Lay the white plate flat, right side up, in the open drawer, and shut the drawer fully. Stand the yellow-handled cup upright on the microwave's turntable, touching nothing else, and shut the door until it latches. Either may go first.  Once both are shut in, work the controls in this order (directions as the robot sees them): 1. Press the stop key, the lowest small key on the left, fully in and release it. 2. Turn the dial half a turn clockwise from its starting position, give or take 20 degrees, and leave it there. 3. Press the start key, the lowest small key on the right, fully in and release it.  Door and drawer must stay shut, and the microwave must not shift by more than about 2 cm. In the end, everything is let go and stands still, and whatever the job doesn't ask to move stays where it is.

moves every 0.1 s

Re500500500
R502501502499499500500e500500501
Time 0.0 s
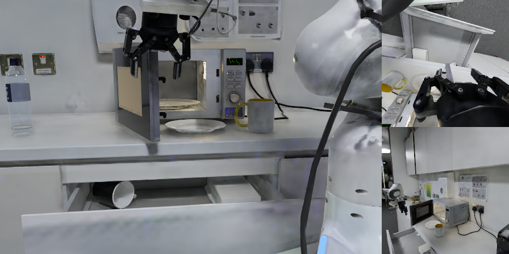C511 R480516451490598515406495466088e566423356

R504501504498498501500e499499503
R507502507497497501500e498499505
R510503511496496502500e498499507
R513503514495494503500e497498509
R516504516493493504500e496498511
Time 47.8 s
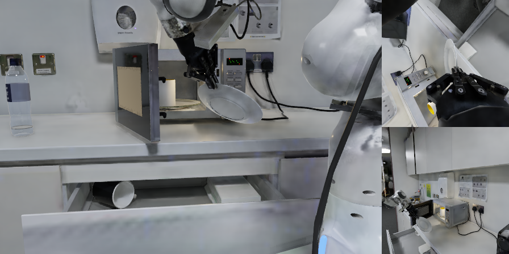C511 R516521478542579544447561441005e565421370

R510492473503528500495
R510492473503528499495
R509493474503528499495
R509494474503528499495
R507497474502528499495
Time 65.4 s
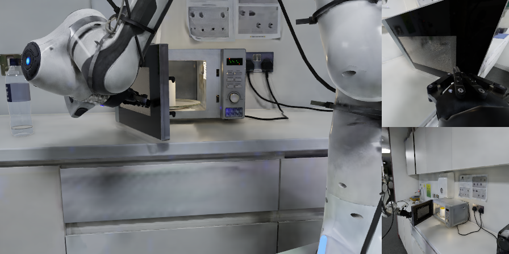C511 R472532481549532581584510446000e525434392

R546497504494489486500
R548496507493488485500
R541496504494490487500
R543496507494490486500
R543495511494489484500
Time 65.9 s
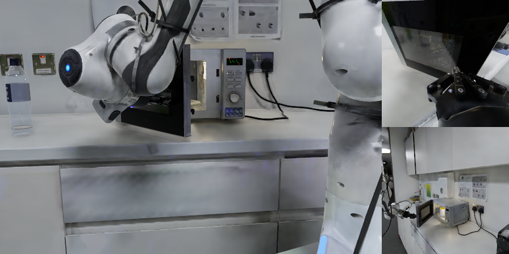C511 R485531490543528586590489458000e532430392

R536495507495491487500
R538496510494490486500
R538495513494489484500
R533496509495491487500
R535497512495491486500
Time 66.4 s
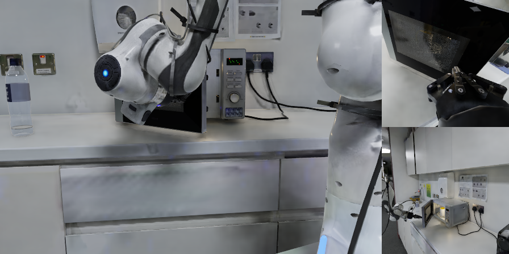C511 R495530500538524589590469470000e537428393

R534497515495490484500
R529498510495492487500
R531499513495492485500
R531499516495490484500
R526500511496492486500
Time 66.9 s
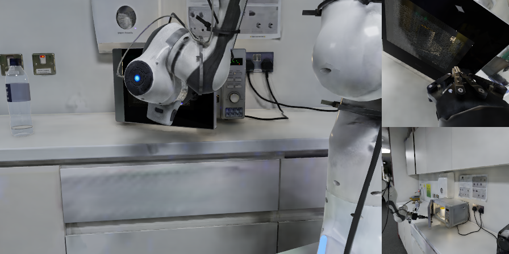C511 R503530510532520592585452481000e540428395

R528501514496492486500
R527502518496491484500
R523504514496492486500
R523506518496492485500
R520506523497492483500
